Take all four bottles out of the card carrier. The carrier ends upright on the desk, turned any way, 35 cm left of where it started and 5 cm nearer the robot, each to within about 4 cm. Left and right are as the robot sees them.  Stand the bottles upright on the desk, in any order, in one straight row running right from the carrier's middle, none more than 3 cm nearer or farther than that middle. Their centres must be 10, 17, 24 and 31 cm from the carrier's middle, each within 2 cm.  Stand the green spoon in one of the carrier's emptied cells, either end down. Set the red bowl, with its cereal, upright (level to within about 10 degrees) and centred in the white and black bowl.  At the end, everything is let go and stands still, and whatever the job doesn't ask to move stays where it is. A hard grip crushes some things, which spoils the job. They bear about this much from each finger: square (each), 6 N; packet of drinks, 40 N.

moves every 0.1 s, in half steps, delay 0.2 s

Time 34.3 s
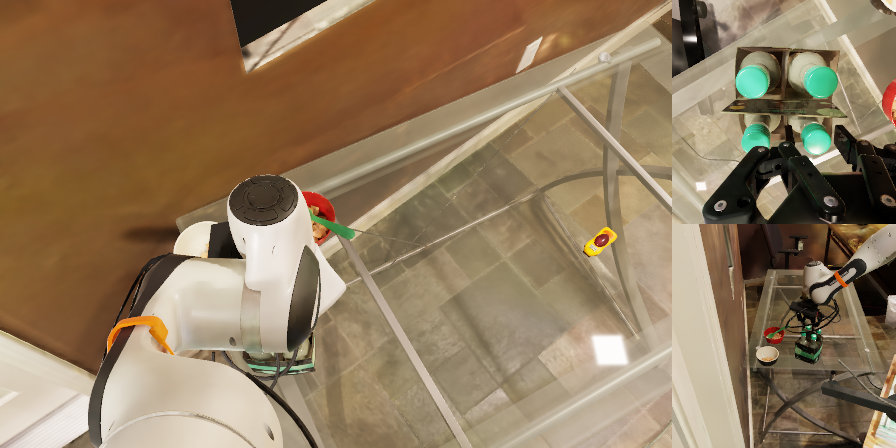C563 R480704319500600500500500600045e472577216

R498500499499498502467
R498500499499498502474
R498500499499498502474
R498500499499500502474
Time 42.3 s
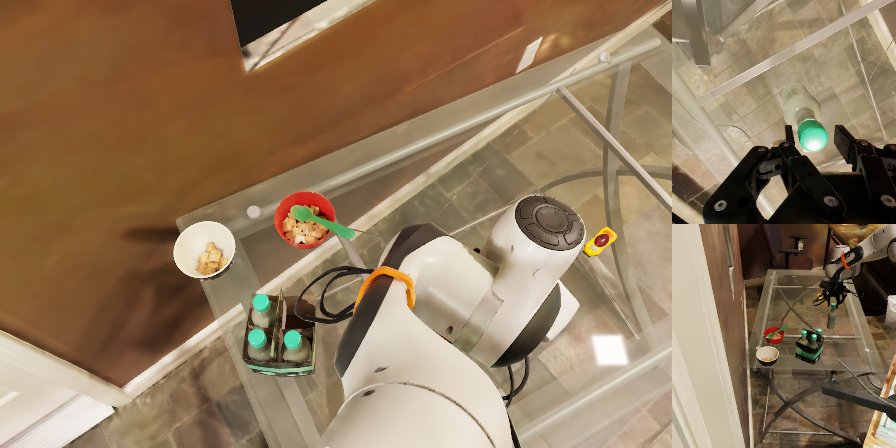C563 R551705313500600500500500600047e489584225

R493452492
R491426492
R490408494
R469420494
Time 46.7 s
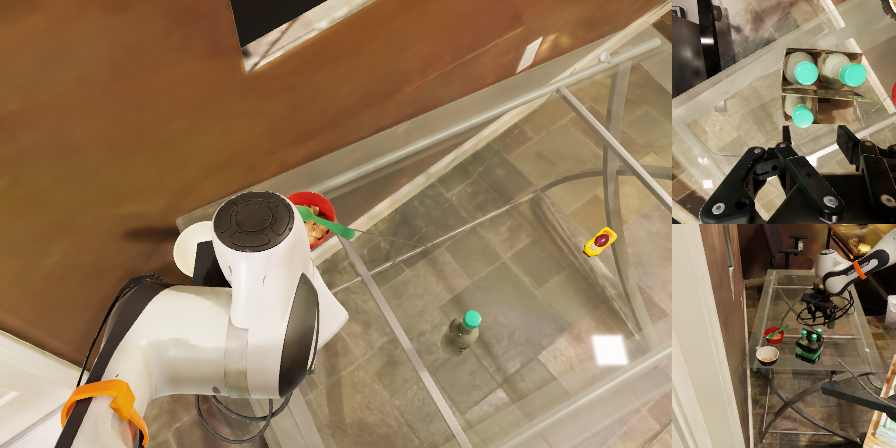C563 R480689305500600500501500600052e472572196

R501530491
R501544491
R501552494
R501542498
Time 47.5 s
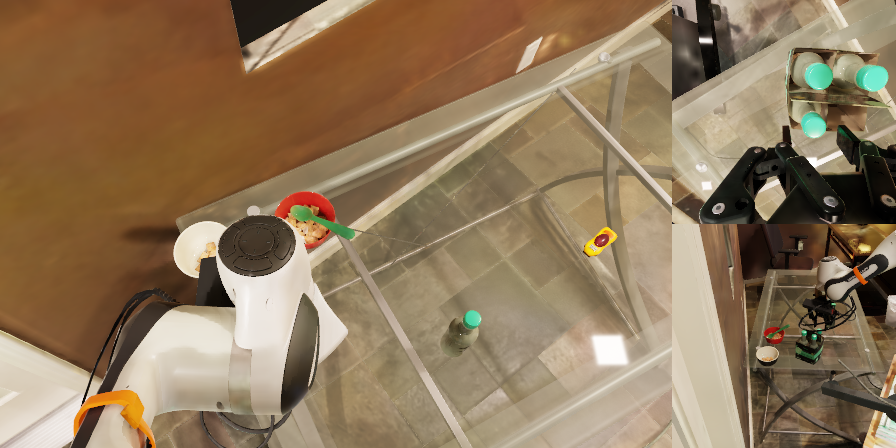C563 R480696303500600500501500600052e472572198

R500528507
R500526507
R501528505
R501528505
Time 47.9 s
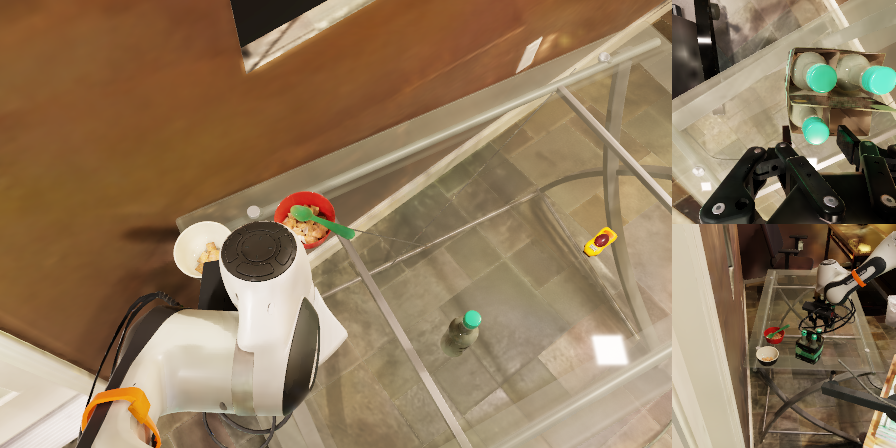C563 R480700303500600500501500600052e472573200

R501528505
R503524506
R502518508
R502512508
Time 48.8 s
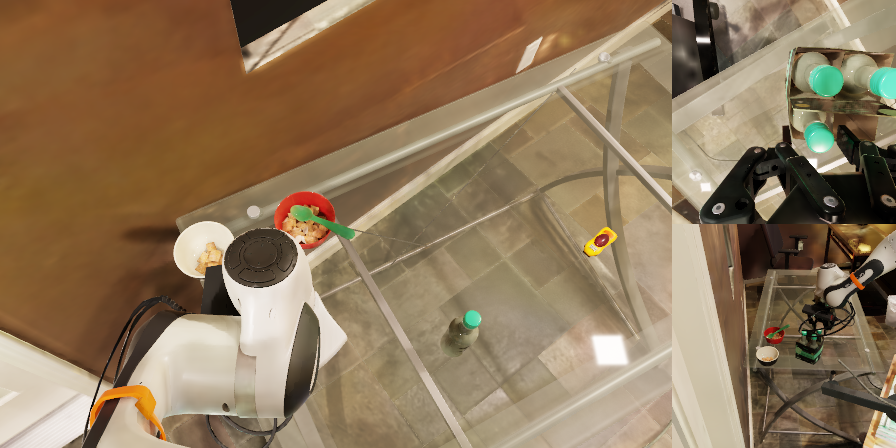C563 R480703303500600500501500600052e472573202

R502502508
R500500507
R501498505
hold
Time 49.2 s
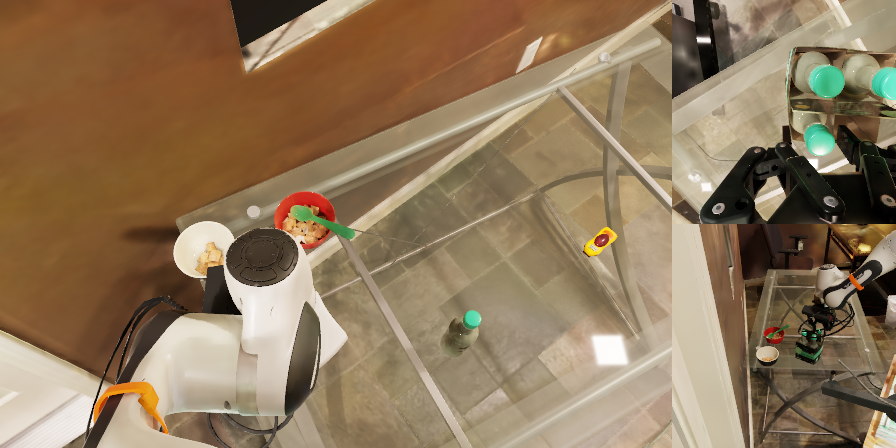C563 R480704303500600500501500600052e472573203

hold
hold
R500498496
R500498496
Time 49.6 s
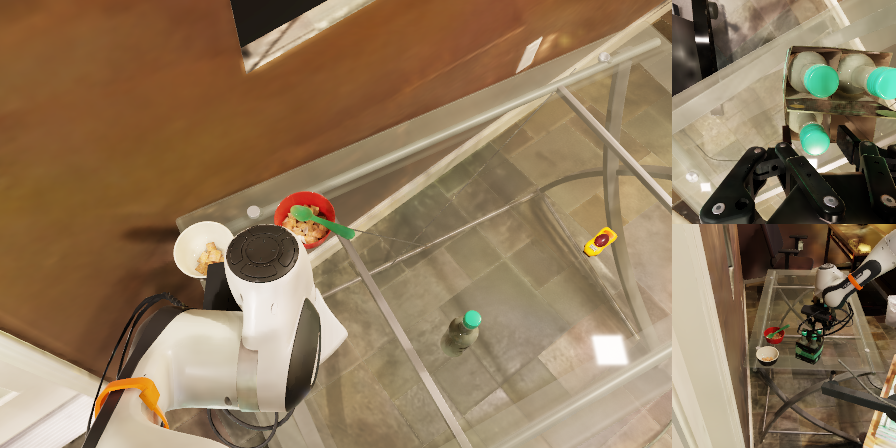C563 R480704304500600500501500600052e472574204

R500498496
R500498496
R500498496
R500498496
R500498496
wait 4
R498498499500498500460
R498498499500498500460
R498498499500498500460
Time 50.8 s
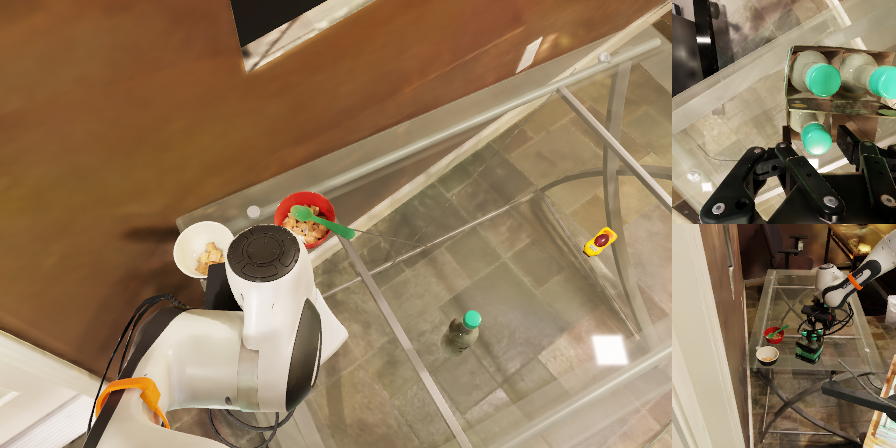C563 R480704304500600500501500600050e472574204

R500498500500498500462
R500498500500498500471
R500498500500500500474
R500498500500500500474
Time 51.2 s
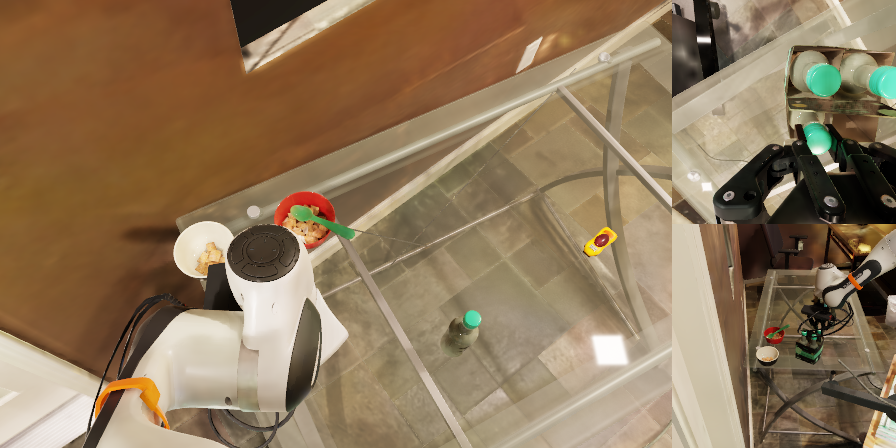C563 R480704304500600499501501600027e472574204

R500498500500500500474
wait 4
R502474501
R503448499
R503404502
R503370502
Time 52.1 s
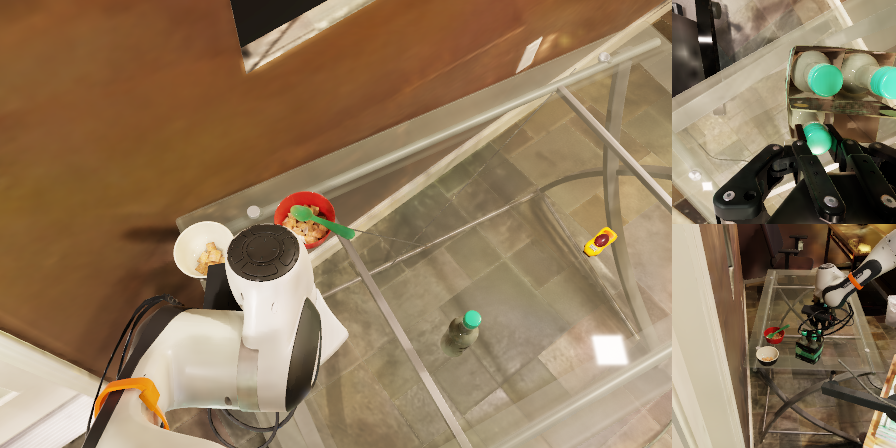C563 R480703303500600499500501600027e472573203

R503348502
R502340501
R510362503
R518390506
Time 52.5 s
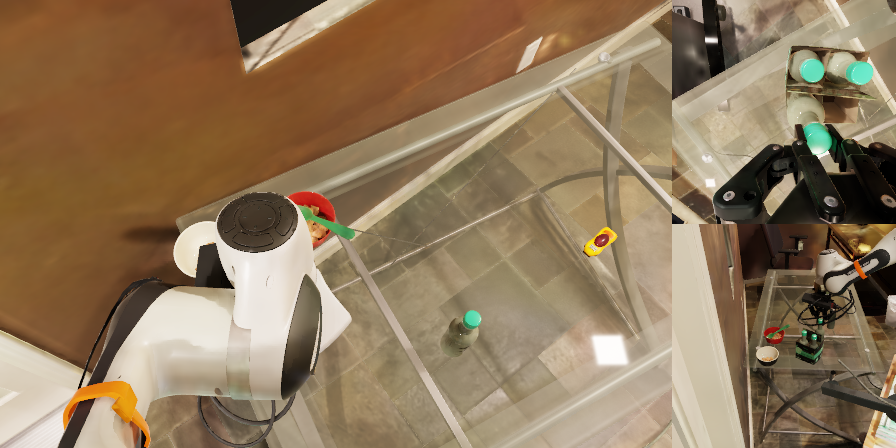C563 R481686303500600498501502600027e472572195

R548438514
R572476519
R571500520
R581522524
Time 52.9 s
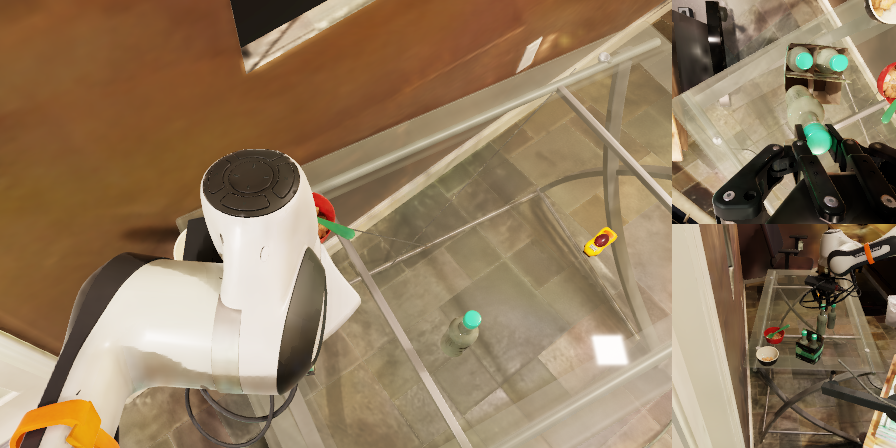C563 R484669303500600500500500600027e471572187

R583534529
R588542535
R569536537
R569542540
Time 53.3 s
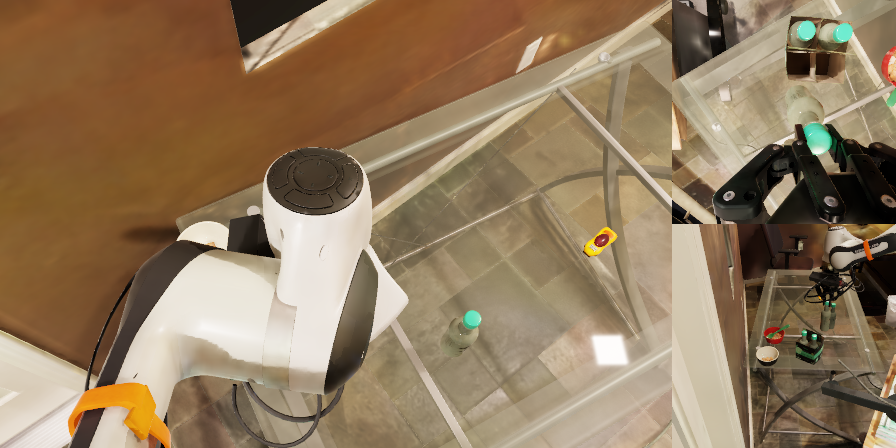C563 R495670303499600499501501600027e473572189

R571550541
R580558541
R566548538
R569552537
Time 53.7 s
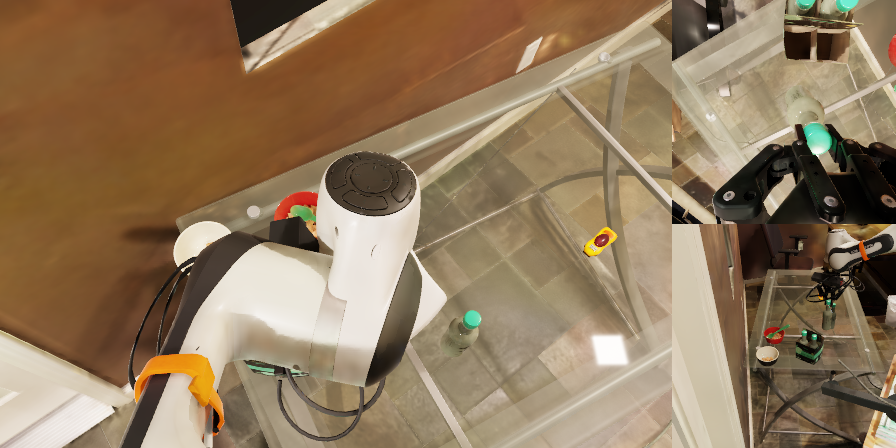C563 R505675304499600498501502600027e474572194

R569554540
R577562539
R562552536
R566556538
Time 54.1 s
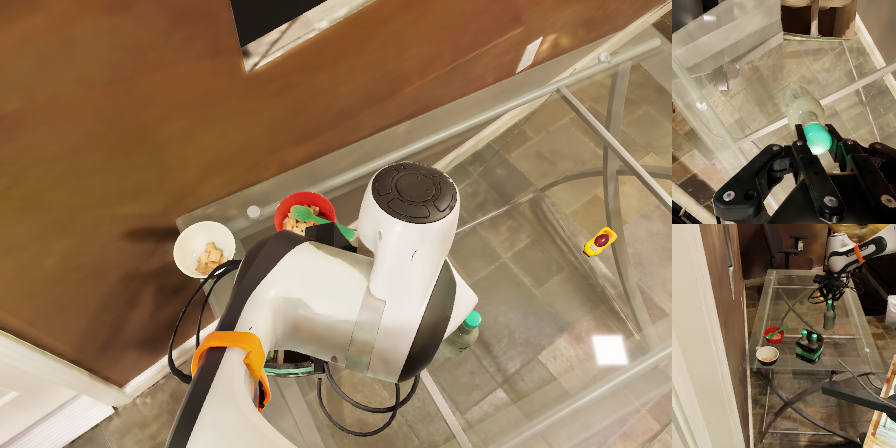C563 R515682306500600498500502600027e477573200

R568558539
R568560542
R565562540
R555562536
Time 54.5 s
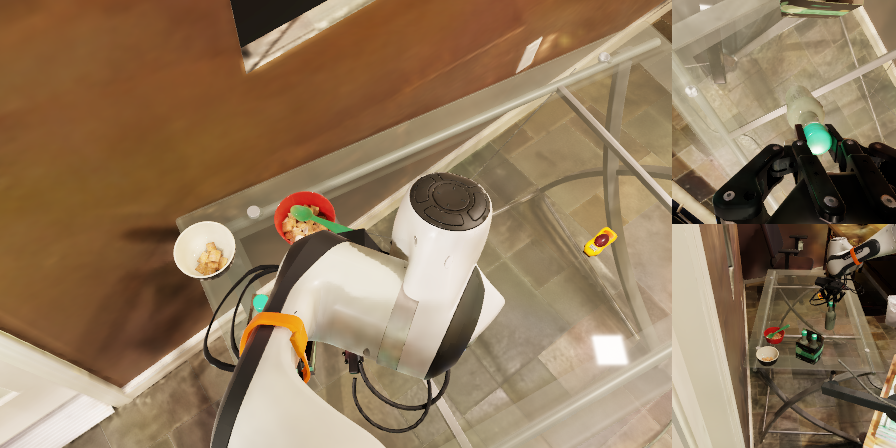C563 R524689307500600497500503600027e479575207

R538550534
R526546531
R515542530
R512538528506502501490
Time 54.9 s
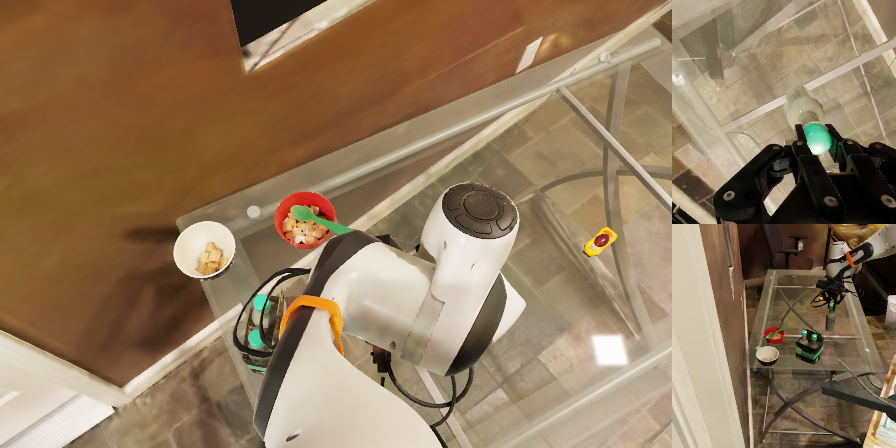C563 R531696309500600497500503600027e482577213

R511530525
R510528522
R510528522
R509530521
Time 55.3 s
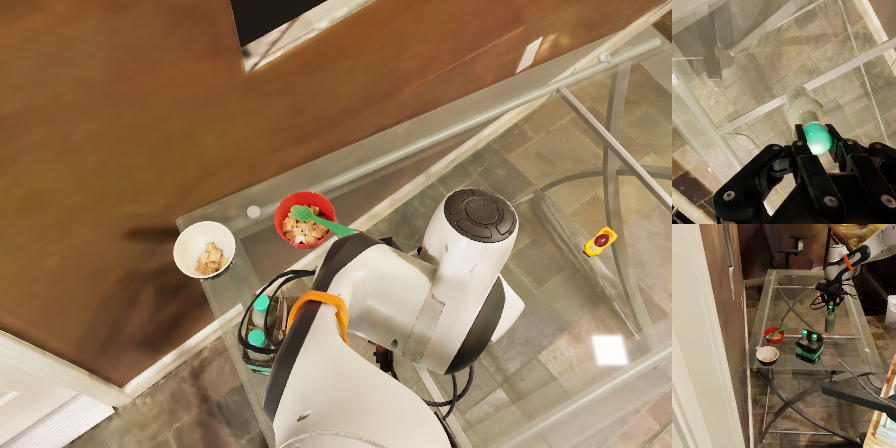C563 R532699309500600497500503600027e482578216

R507532520
R507534520
R508528518
R506524517
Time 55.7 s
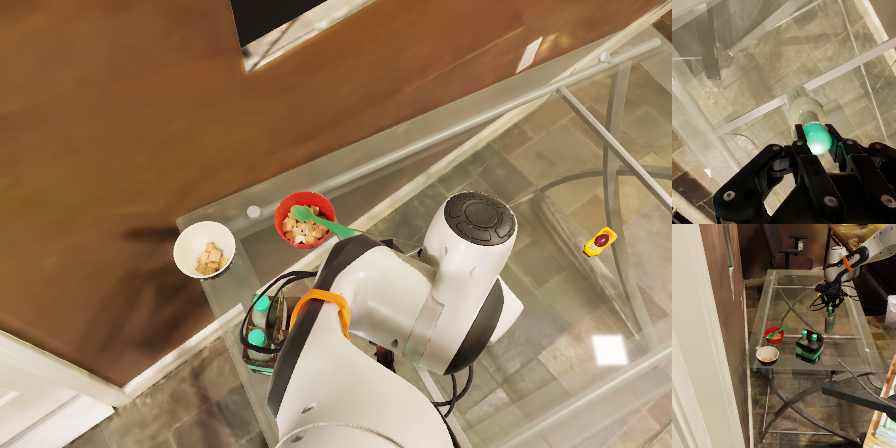C563 R532702310500600497500503600027e483579217

R506518517
R506514517
R506512517
R506512517
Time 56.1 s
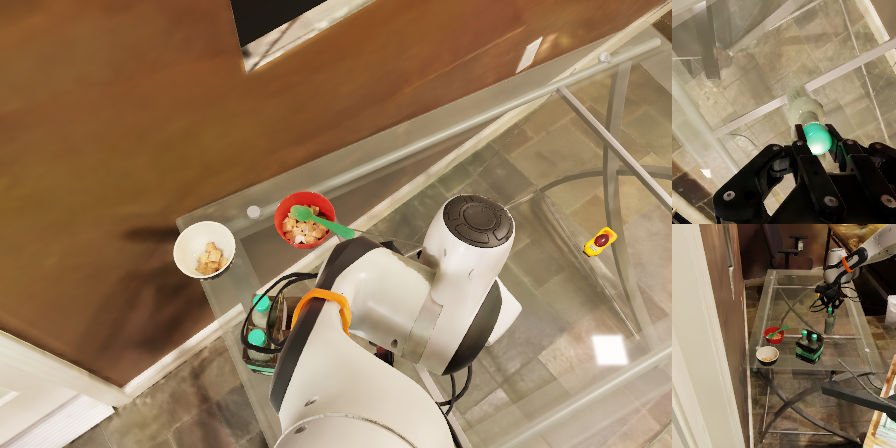C563 R532703310500600497500503600027e483579219

R505512512
R504510509
R501506505
R498502503
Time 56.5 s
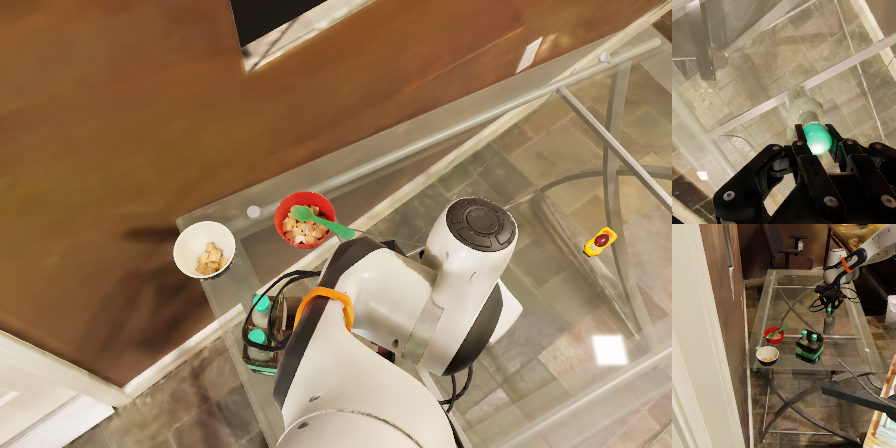C563 R533704311499600499501501600027e483580219

R496502502
R497502501
R497502501
hold
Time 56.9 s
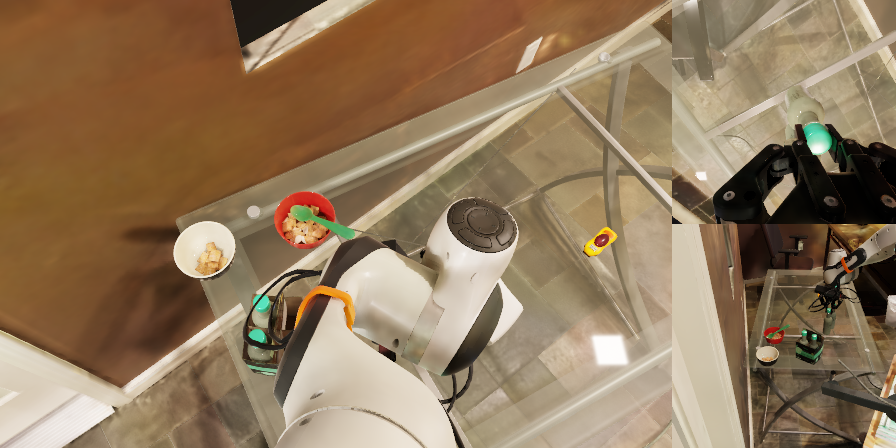C563 R533705312499600500501500600027e483580220

hold
R500502500500500500521
R500502500500500500521
R500502500500500500521
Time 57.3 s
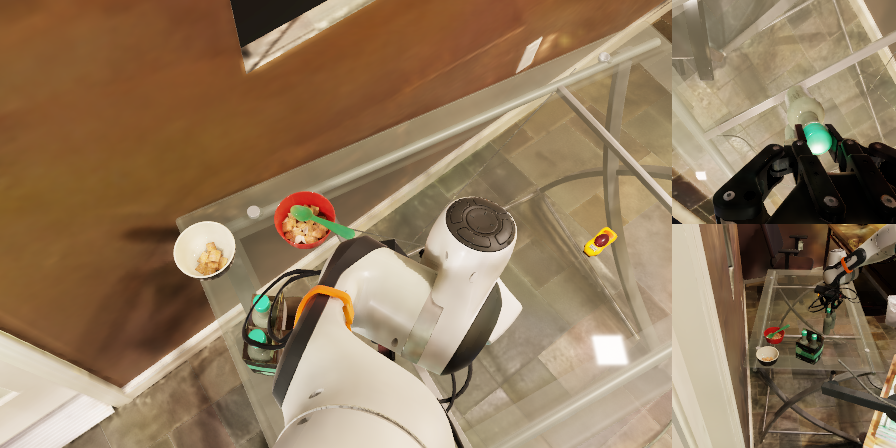C563 R533705312500600500500500600027e483580220

R500502500498500499512
hold
hold
hold
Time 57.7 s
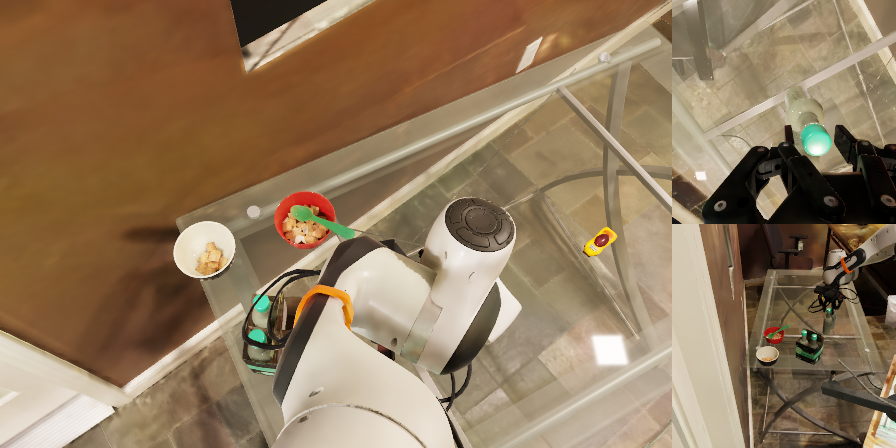C563 R533705312500600500500500600047e483580220

hold
R500500496
R500500496
R500500496
R500500496
R500476496
R500452496
R496424495
R490402494
R469410494
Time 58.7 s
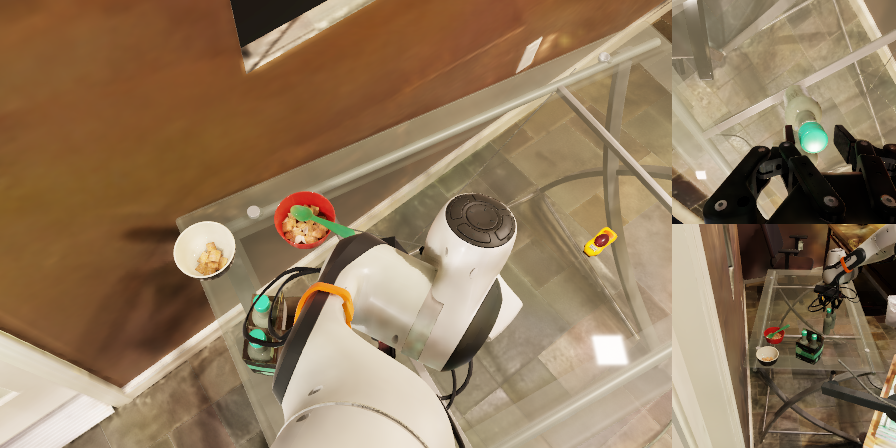C563 R533703313500600500500500600047e483580220

R448426493
R425456494
R408478496
R402492494
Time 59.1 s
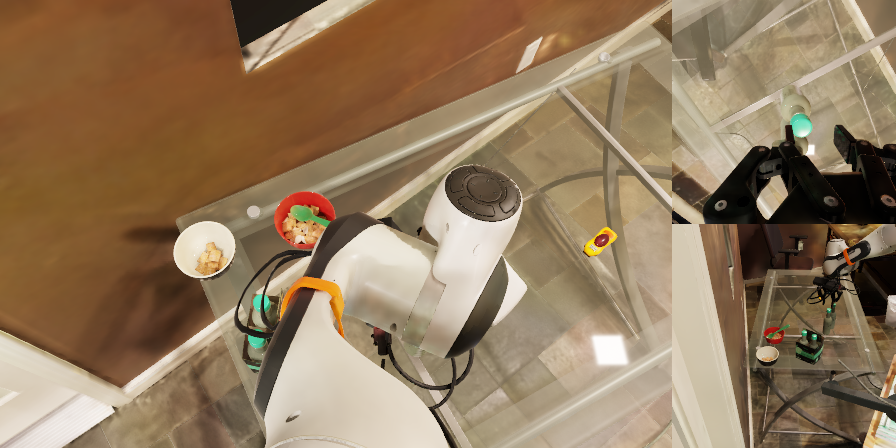C563 R530692314500600500501500600047e481578215

R398498490498502499500
R399496488
R400494486
R399492488
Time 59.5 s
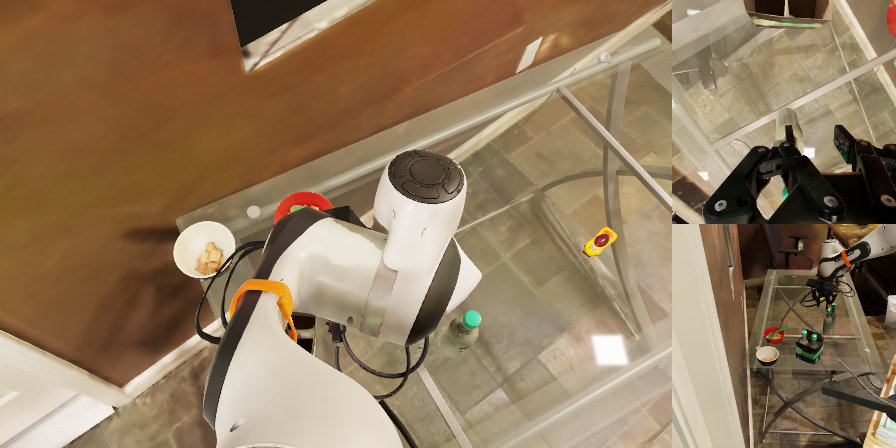C563 R516691317500600499501501600047e478577213

R399492488
R399492488503502499500
R400494489
R400494489
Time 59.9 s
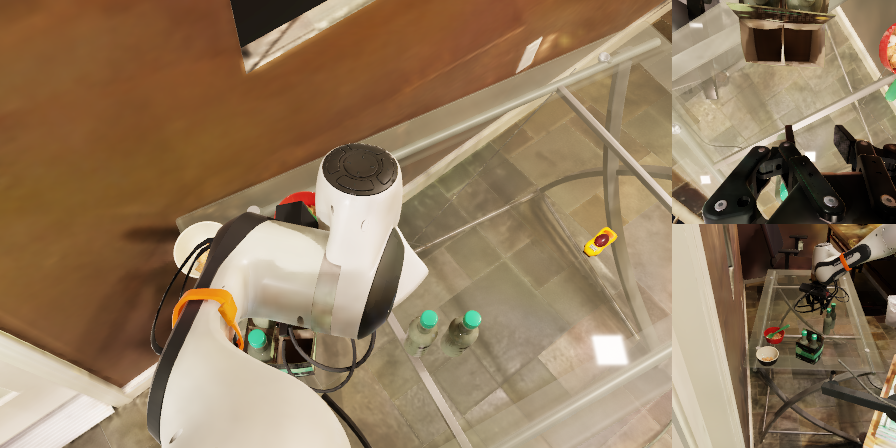C563 R501690318499600499501501600047e476576211

R404494491
R408494491501502498500
R417494492
R429494491
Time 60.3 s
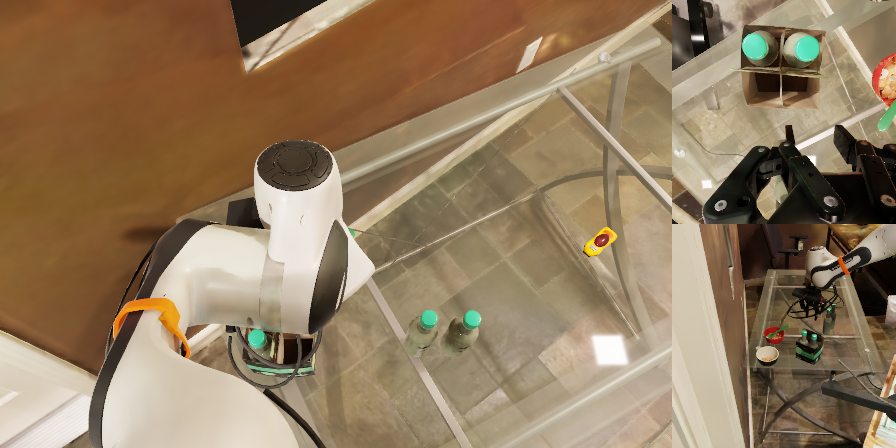C563 R486690319499600499502501600047e473575210

R443496490
R459496488
R468496488
R474496490
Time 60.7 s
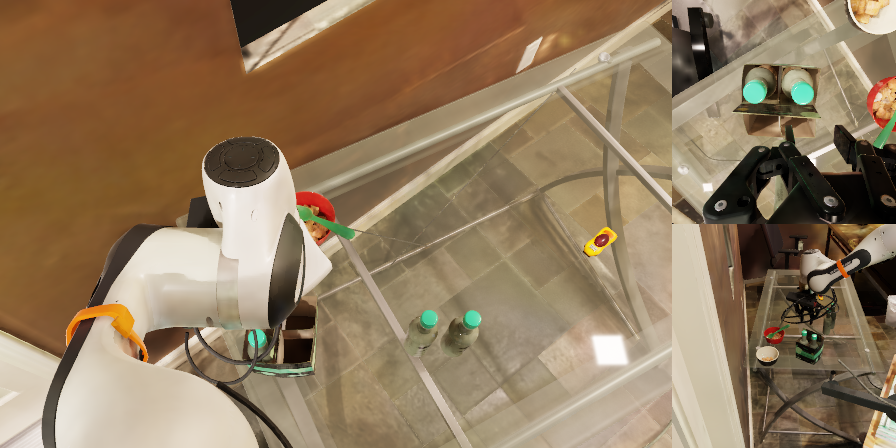C563 R475690320499600499503501600047e471575210

R476496489
R478496490
R480496491
R480496491
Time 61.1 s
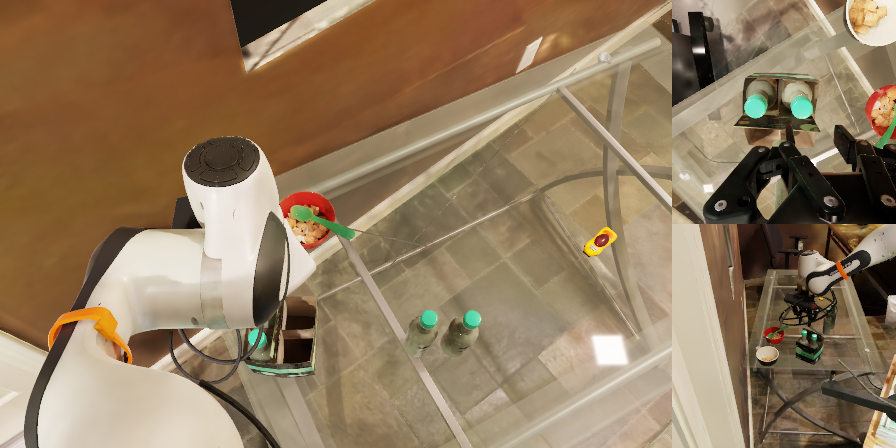C563 R471690320499600499503501600047e471575210

R480496491501502498500
R484496491
R491496492
R495496493
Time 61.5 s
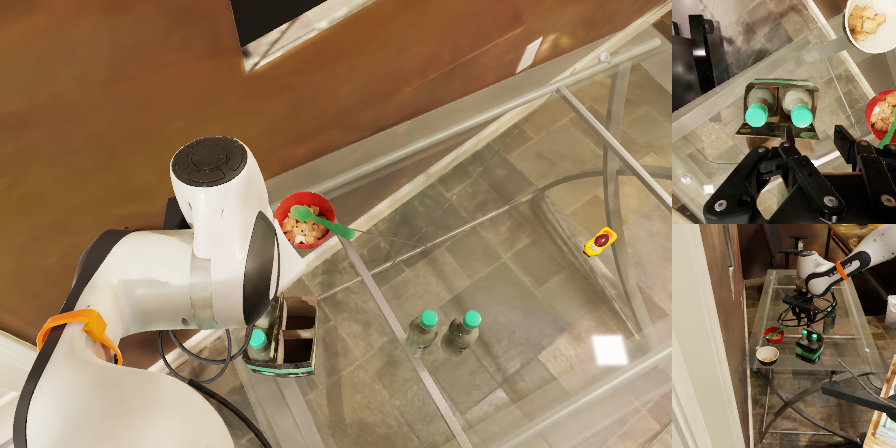C563 R468690320499600499503501600047e470575210

R498496492
R498496492
R498496492
R498496492
R501496491
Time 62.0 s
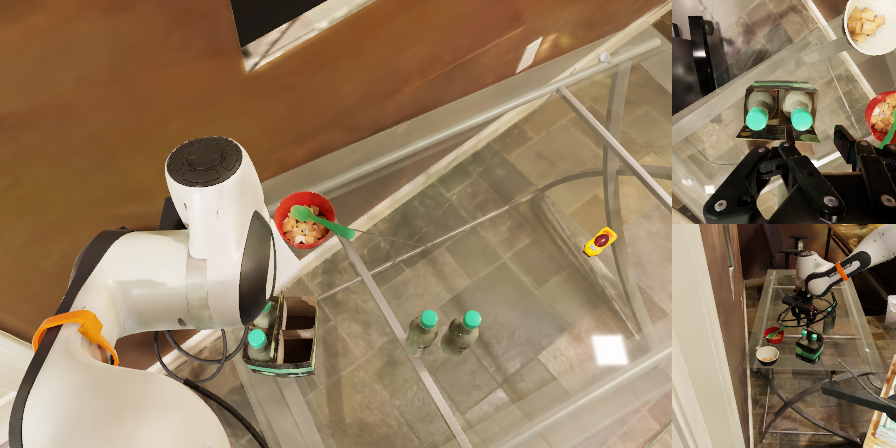C563 R467690320499600499504501600047e470575210

R502496492
R504496493
R503498495
R504500498
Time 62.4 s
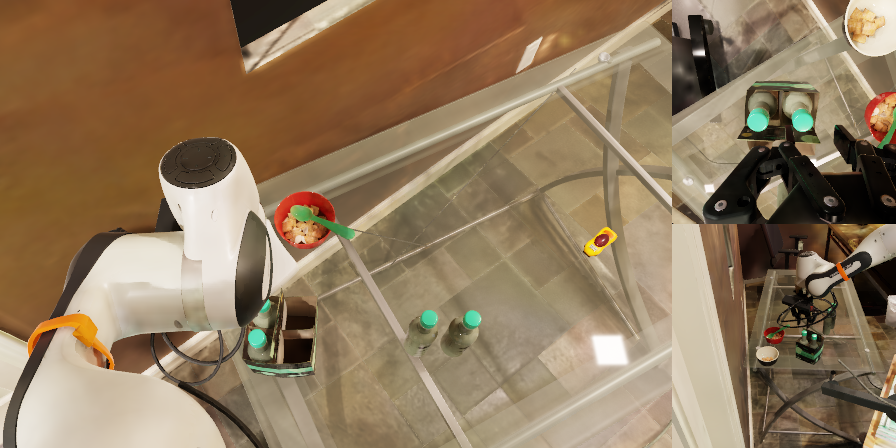C563 R466690320500600499504501600047e470575210

hold
hold
hold
hold
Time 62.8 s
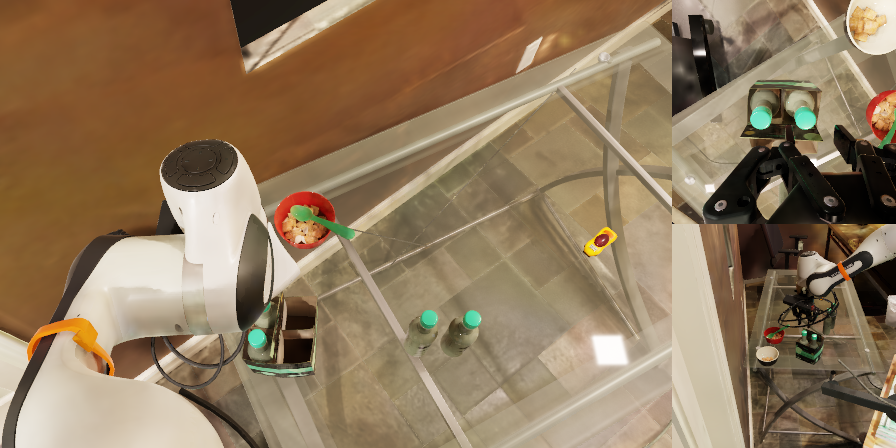C563 R467689319500600499504501600047e470575209

hold
R499516502
R499530502
R499544502
R500552504
R500542507
R500542507
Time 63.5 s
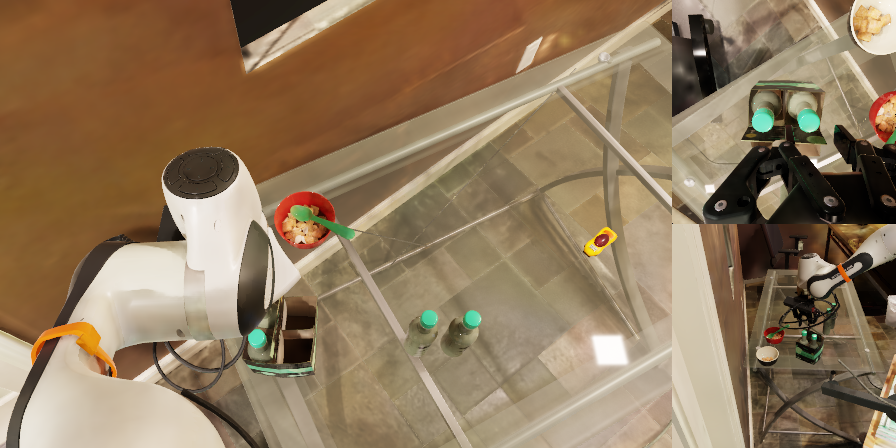C563 R467692318500600499504501600047e470575209

R501538510
R502536508
R502528508
R502526508
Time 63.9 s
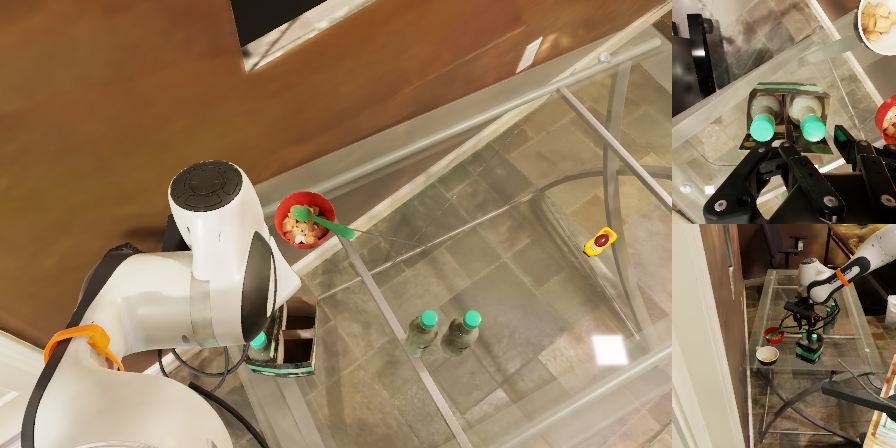C563 R467697318500600499504501600047e470576212

R499524509
R499526509
R500528507
R500528507
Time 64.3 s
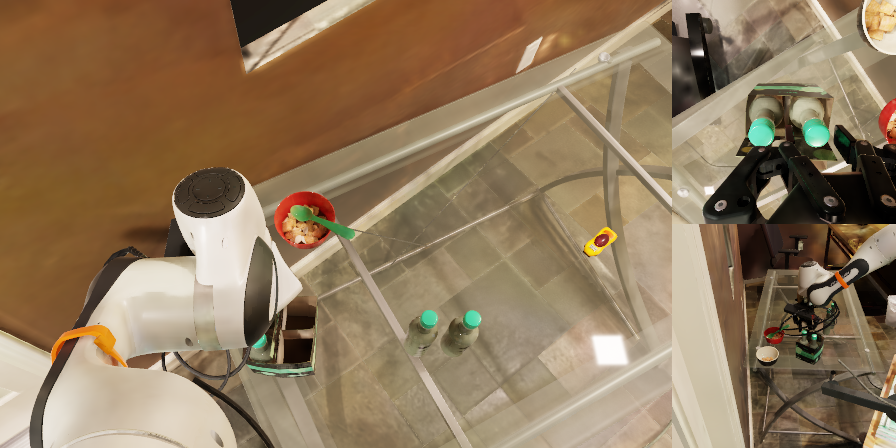C563 R467700317500600499504501600047e470576213

R500522507
R501516510
R501512510
R501508510
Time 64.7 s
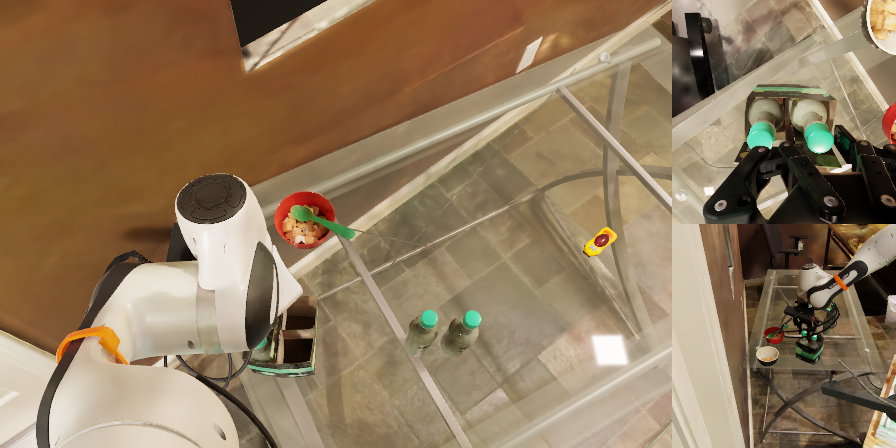C563 R467703317500600499504501600047e470577214

R501508510
R501508510
R502508508
R500506507
R501504505
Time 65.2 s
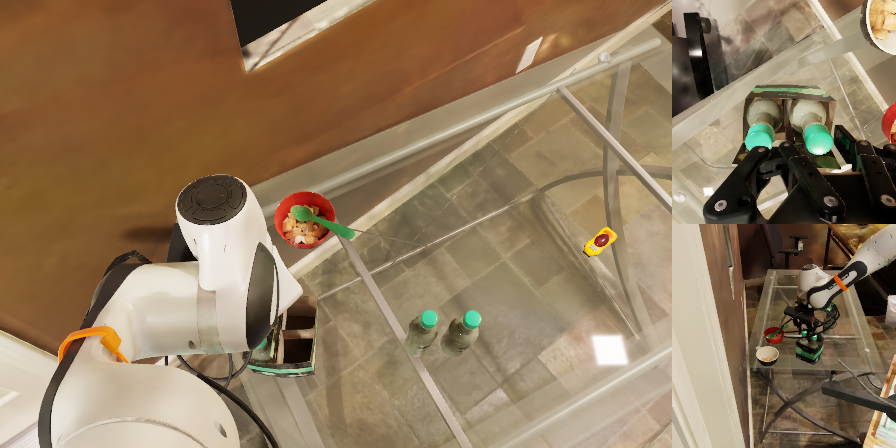C563 R467703318500600499504501600047e470577215

R501500505
R501498505
R501496505
R501496503
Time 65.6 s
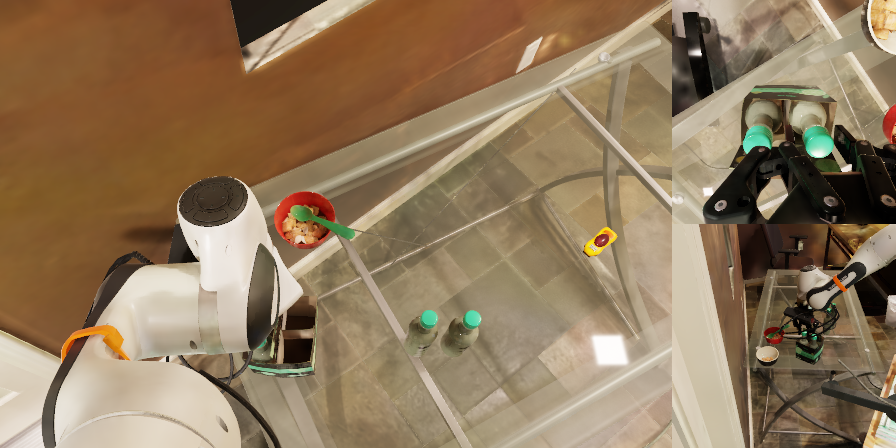C563 R467704318500600499504501600047e470577216

hold
hold
hold
hold
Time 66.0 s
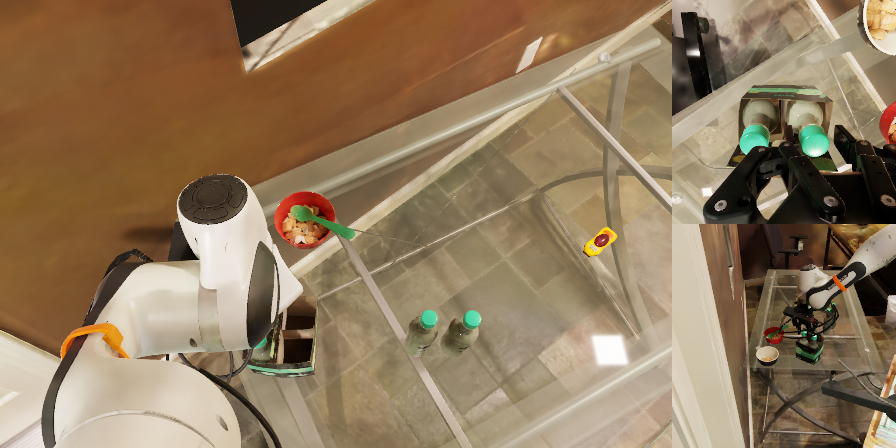C563 R467704319500600500504500600047e470577216

R501500498500500500460
R501500498500500500460
R499500497500500500460
R499500497500500500467
R499500497500498500474
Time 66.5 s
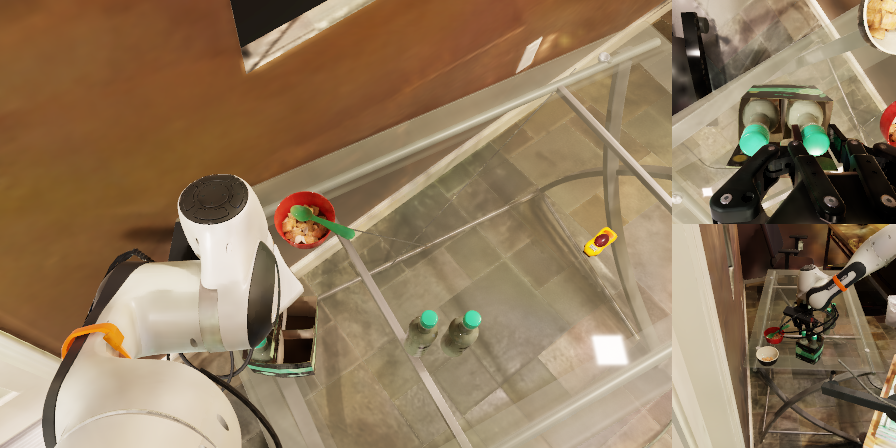C563 R467704319500600500504500600030e470577216

R499500497500498500474
R499500497500500500474
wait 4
R499474497
R502448497
R502404497
R503362499
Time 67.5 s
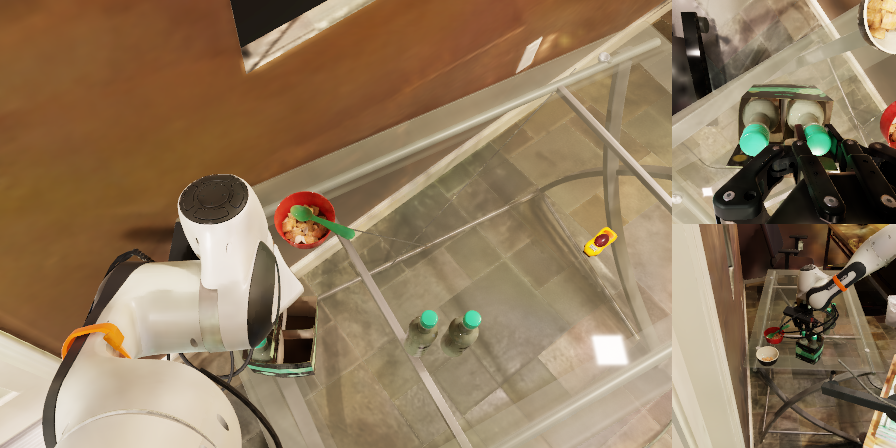C563 R467704319500600500504500600027e470577215

R503332499
R501318498
R499318497
R499324497
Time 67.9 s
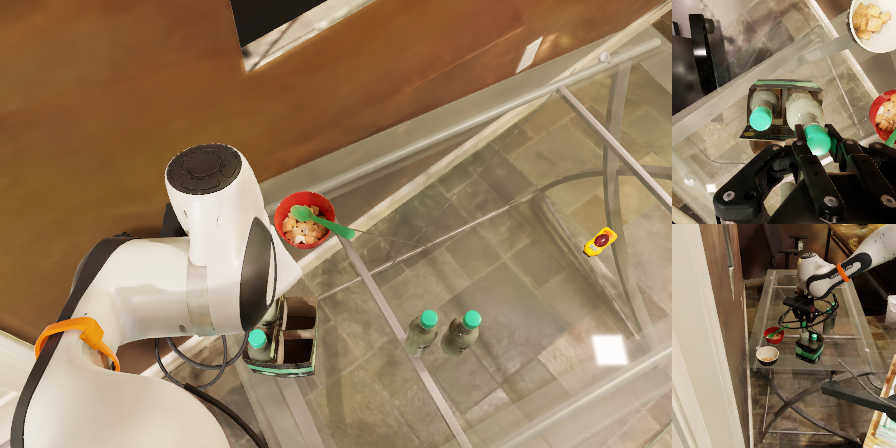C563 R468688319500600499504501600027e470575209

R505348499
R511370497
R538414494
R563450490
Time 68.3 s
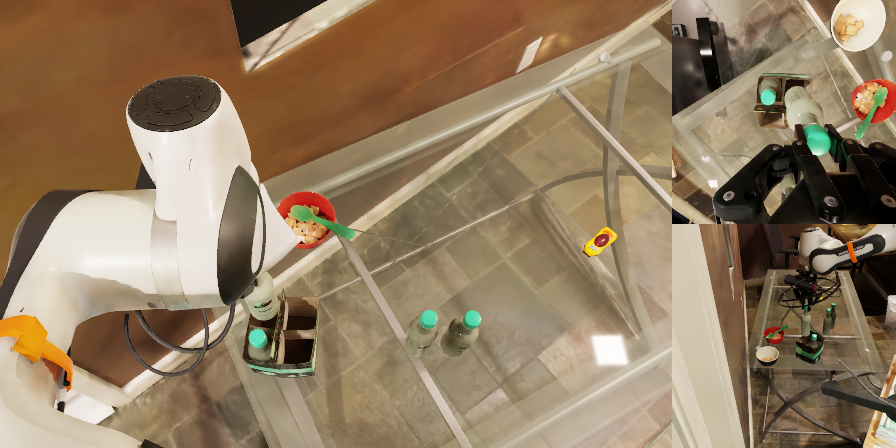C563 R468664318500600500505500600027e471573200

R586484487
R595502483
R597512480
R566510482
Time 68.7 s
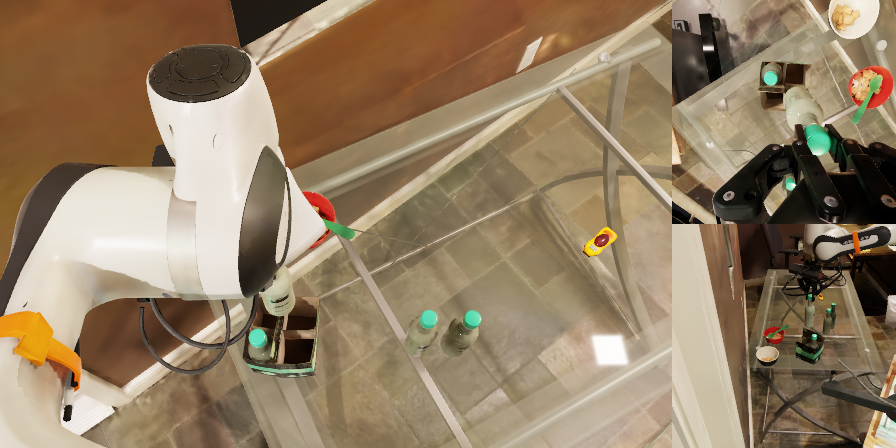C563 R477657317500600500505500600027e472572197

R562518485
R560524488
R570534490505496499490
R557526493505496499490
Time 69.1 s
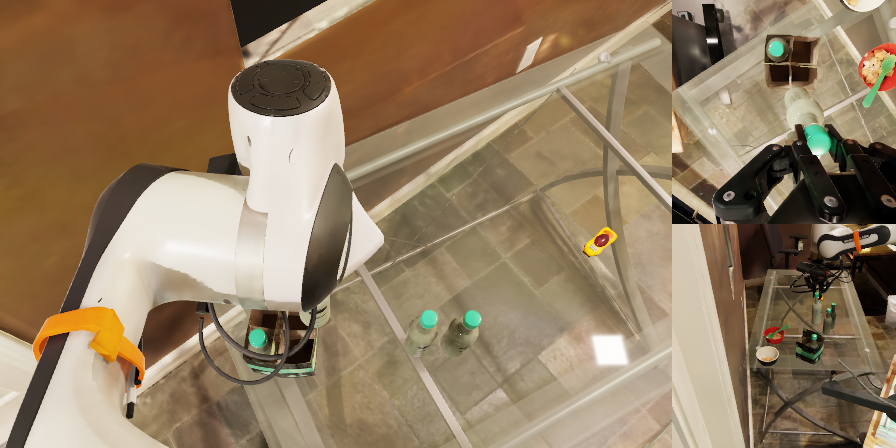C563 R489660314500600497505503600027e473572197

R555540497505496499490
R549552503504496500490
R553568505504498500490
R541554505
